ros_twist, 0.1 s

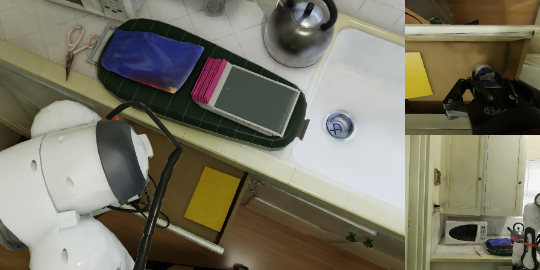R 359 160 -123, 0 0 -100, 30 95 0, 61. Camera 171 -82 997, 28 3 -96, 12 -99 0

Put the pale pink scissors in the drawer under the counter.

twist: {linear: {x: 0.017, y: 0.021, z: 0.209}, angular: {x: 0.00, y: 0.00, z: 0.00}}
gripper: {position: 0.060}
